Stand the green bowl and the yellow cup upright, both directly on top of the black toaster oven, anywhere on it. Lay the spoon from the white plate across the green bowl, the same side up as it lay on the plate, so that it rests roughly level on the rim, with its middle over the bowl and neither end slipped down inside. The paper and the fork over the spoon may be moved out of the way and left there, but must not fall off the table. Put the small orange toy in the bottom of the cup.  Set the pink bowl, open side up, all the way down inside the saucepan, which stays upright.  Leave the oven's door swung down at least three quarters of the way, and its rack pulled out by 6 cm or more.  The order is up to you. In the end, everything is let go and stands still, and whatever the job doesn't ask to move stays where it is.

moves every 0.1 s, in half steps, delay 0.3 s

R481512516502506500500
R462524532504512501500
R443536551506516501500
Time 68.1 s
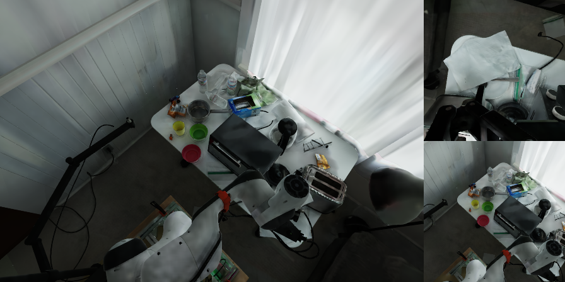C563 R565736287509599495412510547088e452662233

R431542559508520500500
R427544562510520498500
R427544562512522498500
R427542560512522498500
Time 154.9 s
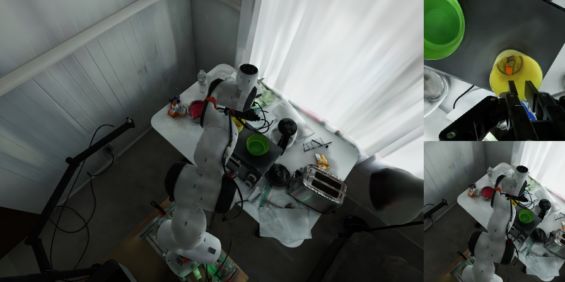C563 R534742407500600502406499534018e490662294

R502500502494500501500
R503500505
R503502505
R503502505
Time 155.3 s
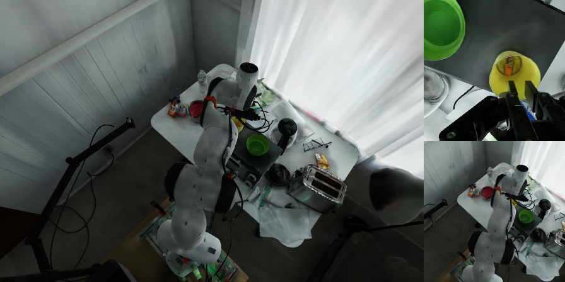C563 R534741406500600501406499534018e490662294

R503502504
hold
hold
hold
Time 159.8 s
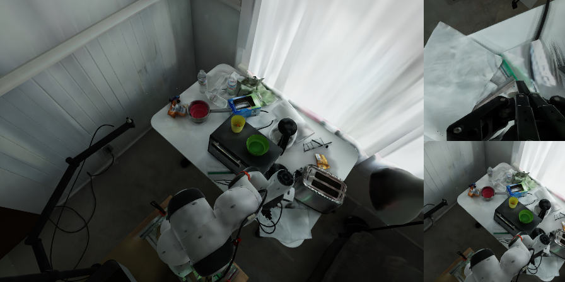C563 R568794312498600497456502590000e490655264

R496528491505510497500
R496526491505510497500
R496526491505510495500
R496526491507510494500
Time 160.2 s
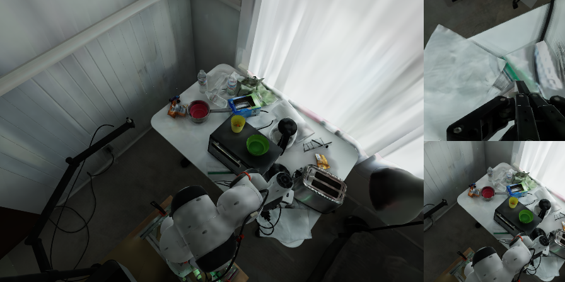C563 R568798311498600497458502591000e492655266

R496520493507508496500
R495514495505508497500
R497508496505506497500
R498506498505504497500
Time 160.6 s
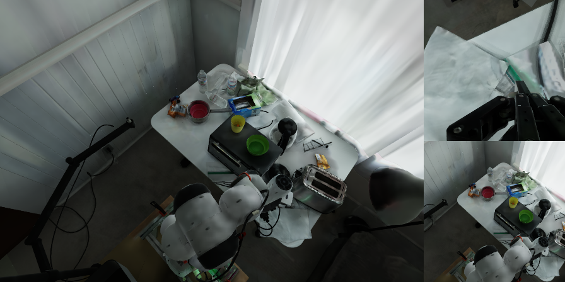C563 R568801310498600497460502592000e494656268

R498504498505504497500
R498504498505504497500
R495504497505504497500
R495504497
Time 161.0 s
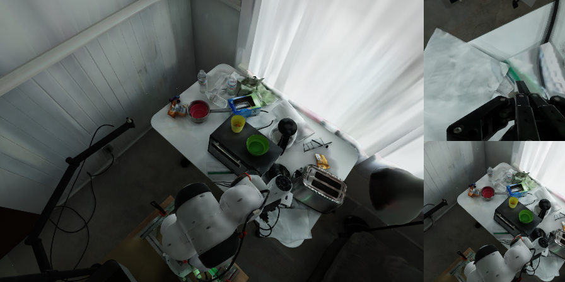C563 R568801309498600498461501592000e494656268

R496500499
R496498501
R496494503
R496494503
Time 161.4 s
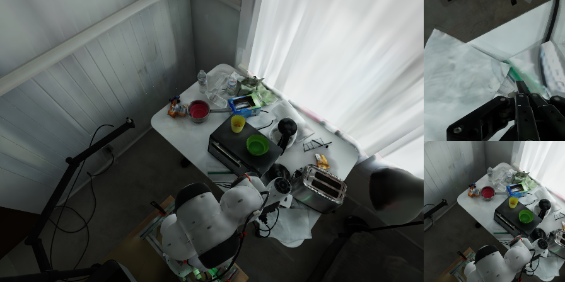C563 R568802309499600500463500593000e494656268

R496494503
R498496502
hold
hold
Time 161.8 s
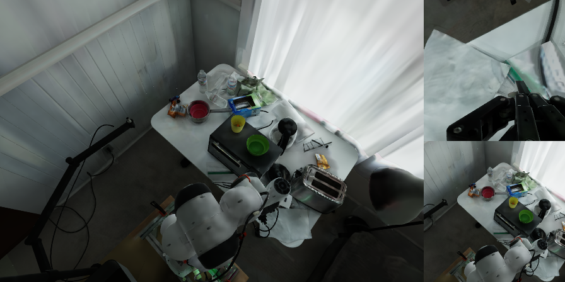C563 R568802309500600500464500593000e494656268

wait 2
R502528502
R504556501
R508572500
R512582500
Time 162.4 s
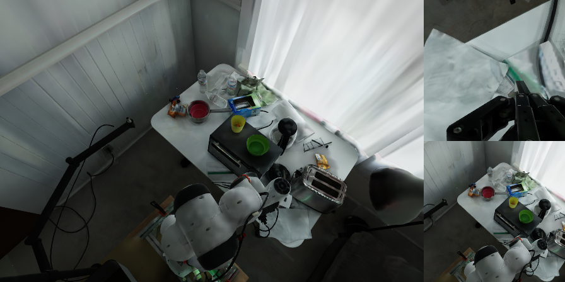C563 R567802309500600501463499593000e494656268

R514580499494498499500
R513574501494498499500
R513558493
R513546485
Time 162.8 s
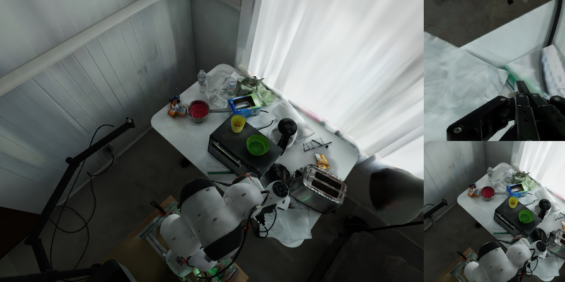C563 R567809309499600502464497593000e498658273

R513530473
R509520463
R505512456
R500508451
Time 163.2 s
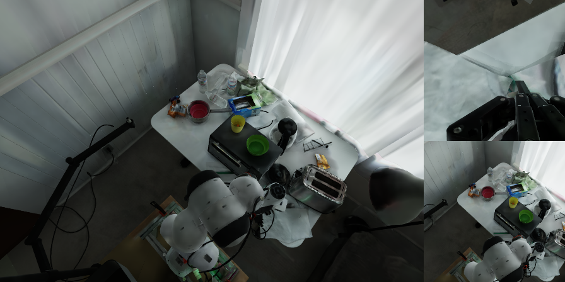C563 R566817307498600500463499593000e502660279

R502506449
R506502448
R512500449
R516498450
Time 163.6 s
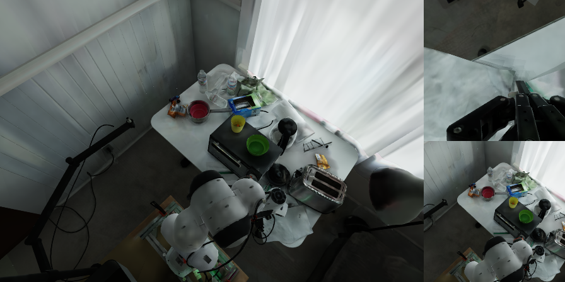C563 R566818301498600500463500593000e503661279

R513476465
R510456480
R511432502502506498514
R510416518502512500514
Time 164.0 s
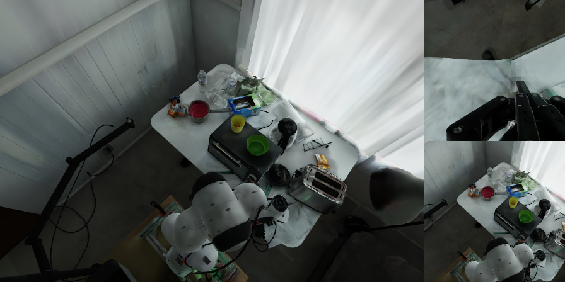C563 R568819294498600499463500593000e504660277

R521416534502524502540
R536420544500534502532
R533444530498526502530
R524470516495516503522
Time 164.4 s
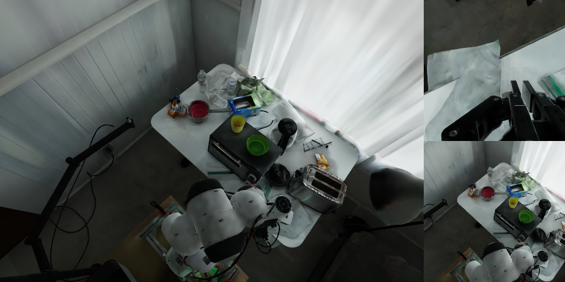C563 R570811294500600501465500594013e500658271

R513490501493508504514
R507500496492506502505
R507500494492504502500
R507500496492504502500
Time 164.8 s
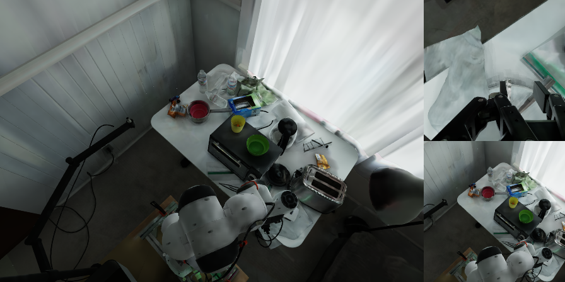C563 R574802299500600503476497597042e495656266

R507500496494502501500
R508502498
R506504499
R502504500
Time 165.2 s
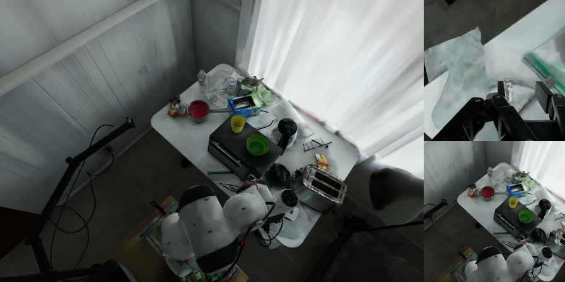C563 R574802298500600502477498597044e495656266

hold
hold
hold
hold
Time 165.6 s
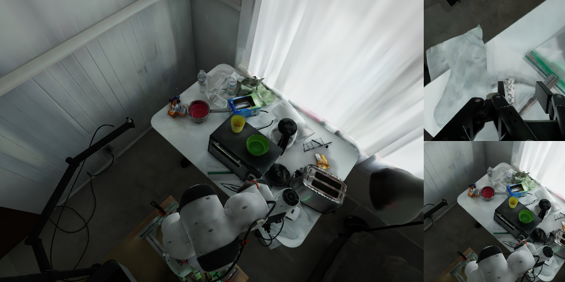C563 R575802298500600500478500598044e496656267

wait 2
R519508502499496506491
R536518505497492513491
R553530508496486519485
R564540511494484522492
R553538508495486517494
